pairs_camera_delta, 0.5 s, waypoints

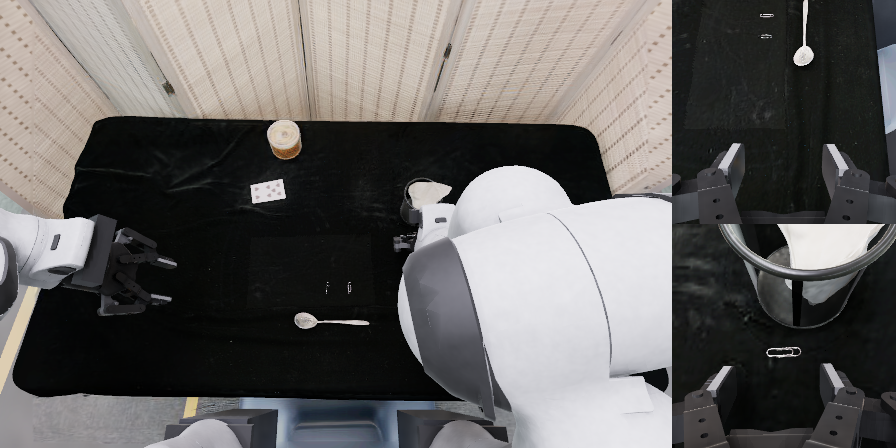R 188 36 867, -4 -8 100, 100 -6 3, 54. L -294 97 629, 54 33 77, 3 91 -41, 51. Camera 849, -1 -41 -91

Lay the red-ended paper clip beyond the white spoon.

R: position x=+5 y=-15 z=+15 rotation rx=+1.3 ry=+0.6 rz=-1.7 grip=+1 | L: position x=+0 y=+0 z=+0 grip=+1
